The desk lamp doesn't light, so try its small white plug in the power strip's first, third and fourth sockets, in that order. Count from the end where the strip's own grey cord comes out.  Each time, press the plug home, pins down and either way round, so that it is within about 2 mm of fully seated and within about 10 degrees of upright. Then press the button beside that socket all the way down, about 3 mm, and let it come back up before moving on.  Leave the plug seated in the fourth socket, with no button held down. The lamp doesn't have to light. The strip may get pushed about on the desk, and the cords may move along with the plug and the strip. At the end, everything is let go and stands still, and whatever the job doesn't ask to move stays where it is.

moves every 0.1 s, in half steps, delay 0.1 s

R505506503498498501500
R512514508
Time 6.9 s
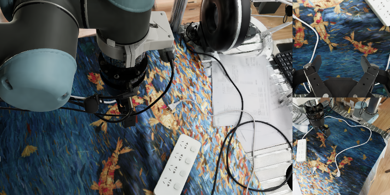C563 R495651318498600500473499596087

R529530518497492505494
R544544526495490510494
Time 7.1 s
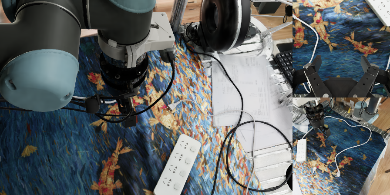C563 R495652318497600500472499596087

R565568539492484515486
R580586550490480519486
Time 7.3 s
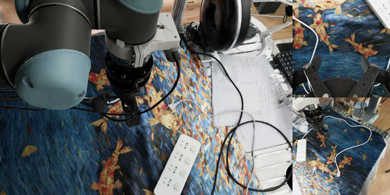C563 R498654319496600499471500596085

R596606559488474523481
R609620567487472527484
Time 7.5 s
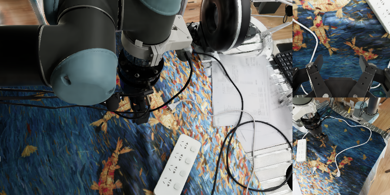C563 R504660323491600496466500594077

R615628572485470529480
R619634574485468529483
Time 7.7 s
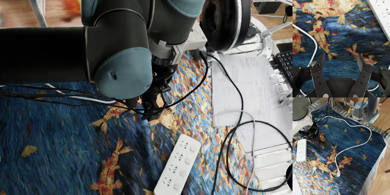C563 R509666326487599494462501592071

R617632574485468529480
R614630571487470527484
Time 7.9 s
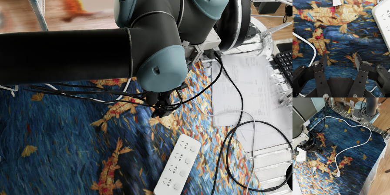C563 R516674330481598490456501590062

R600616564487474525484
R588602556490476522488
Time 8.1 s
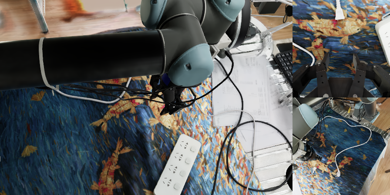C563 R525683335475596484449501586052

R566580543490482516491
R550560533495486512494
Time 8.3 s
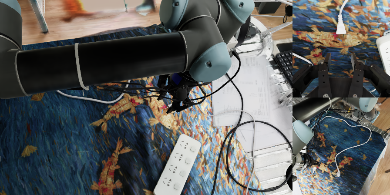C563 R529688338473594482446500584047

R531540521497490508500
R517524514498494504500
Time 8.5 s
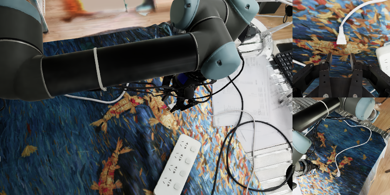C563 R532692340470593480443500582044

R509512508
R504506505
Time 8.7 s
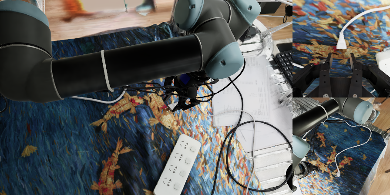C563 R534694341470593479442500581043

R501502502
hold
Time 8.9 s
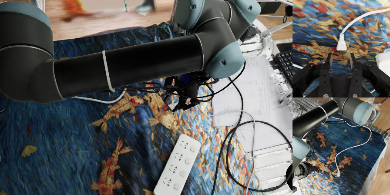C563 R534694341470593479442500581043

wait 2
R503508503
R504516505
R508530506
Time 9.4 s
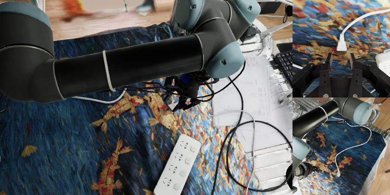C563 R534694341470593478442500581043

R509538508
R507538505
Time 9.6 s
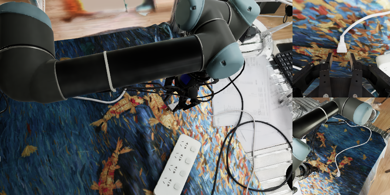C563 R534696342470593478441500581043

R504536505
R501526502
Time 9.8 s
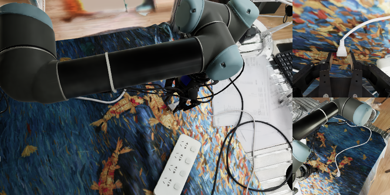C563 R535698342470593478441500581043

R501520502
R500512500500502500490
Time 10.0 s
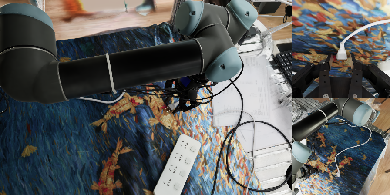C563 R535700342470593478441500581043

R500506500500502500490
R500504500500502500486
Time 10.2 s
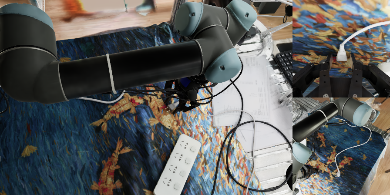C563 R535700342470593478441500581043

R500502500500502500486
R500500500500500500464
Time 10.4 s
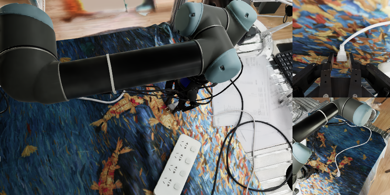C563 R535700342470593478442500581033

R500496500500500500467
R500496500500500500470
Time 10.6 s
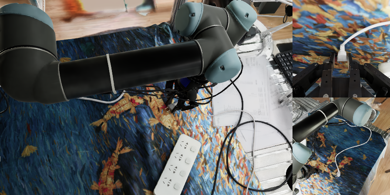C563 R535700342470593479442500581030

R499496498500500500471
R499498498500500500476
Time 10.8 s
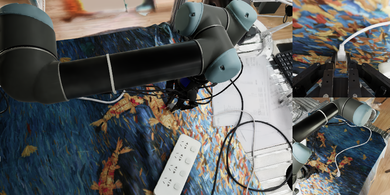C563 R535700342470593479442500581024

R500498500500500500476
R500494500500500500476
R500488500
R499476496499506493490
R502464493498510486490
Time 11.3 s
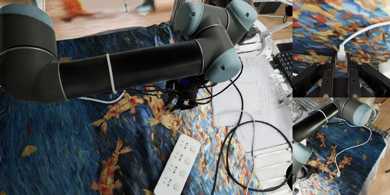C563 R535700342470593478442500581024

R501446486498520470490
R503430479497526457490
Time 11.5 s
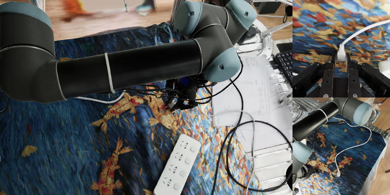C563 R535698342472594479444502583024

R501420467496536443490
R500416460496542432490
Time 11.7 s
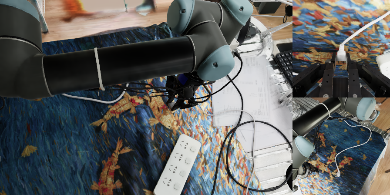C563 R535695341478595479448506585024

R498418449494548423490
R497420442496552419490
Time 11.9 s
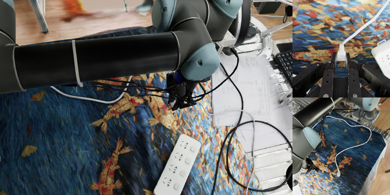C563 R536691339489597480456514589024

R495426433496554416490
R494430426495554415490
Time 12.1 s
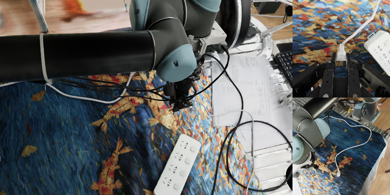C563 R536685335507597478473523594024

R493438419495554415490
R492446414495554415490
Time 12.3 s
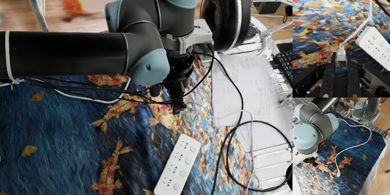C563 R536682330521595476488527595024

R491452410495554415490
R491458407496554413490
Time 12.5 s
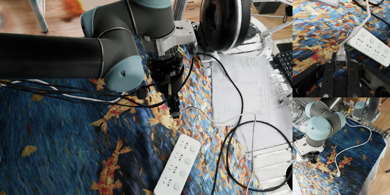C563 R536679326532591472500529596024

R490464406496554413490
R488470404495554412490
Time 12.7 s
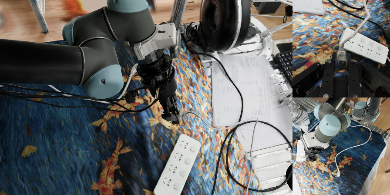C563 R535677321544584467516529594024

R487476403495554412490
R486480404494554413490
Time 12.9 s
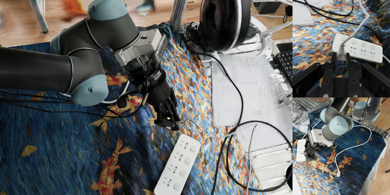C563 R535675314557571459535524590024

R485490400496550419490
R482498394496548425490
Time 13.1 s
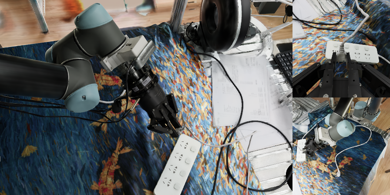C563 R535675308563560451549518585024

R480510385498538436490
R481520377498528446490
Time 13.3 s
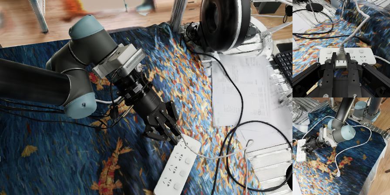C563 R534675303566552446557512581024

R481536377499506462490
R483546377499488474490
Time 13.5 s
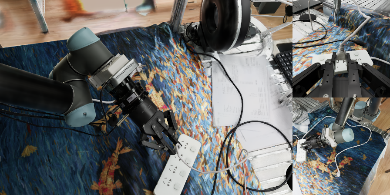C563 R533676296568544441563505577024

R486552396500472484490
R488554415501462492490
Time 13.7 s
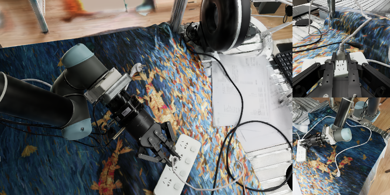C563 R532679289572539442562501578024

R491546441499462496490
R493538461499466498490
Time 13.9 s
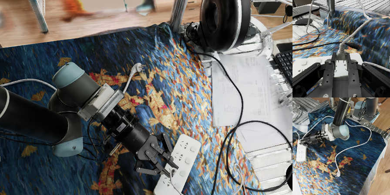C563 R532683283576538448556500583024

R496526477499476498490
R497518487499486498490
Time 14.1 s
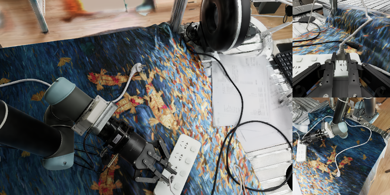C563 R531685280580538454550500587024

R499510493499492498490
R499506496
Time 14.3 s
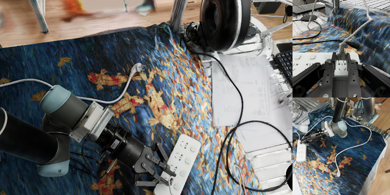C563 R531687279582537457547500588024

hold
hold
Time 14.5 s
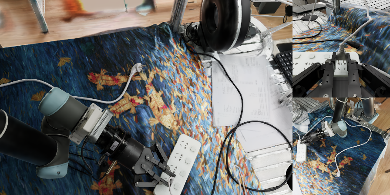C563 R531687279583537458546500589024

hold
hold
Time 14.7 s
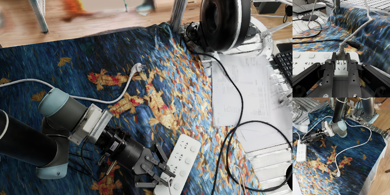C563 R531687279583537458546500589024

hold
hold
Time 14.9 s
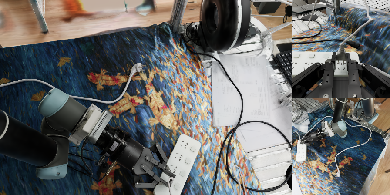C563 R531687279583537458546500589024

R500500500
R500502500
R500504500
R500506500
R500508500
R500506500
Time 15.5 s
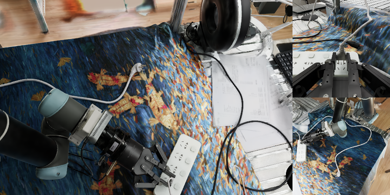C563 R531688279583537458546500589024

R500506500
R500506500
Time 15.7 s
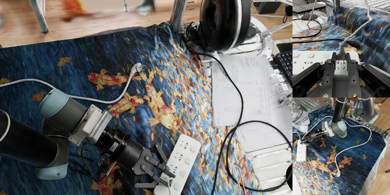C563 R531688279583537458546500589024

R500506500
R500508500
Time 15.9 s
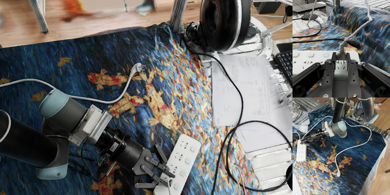C563 R531688279583537458546500589024

R500508500
R500506500
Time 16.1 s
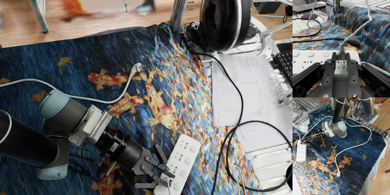C563 R531689279583537458546500589024

R502506499
R502506499
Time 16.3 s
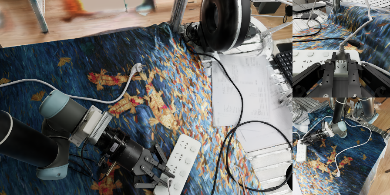C563 R531689279583537458546500589024

R503506500
R501506502
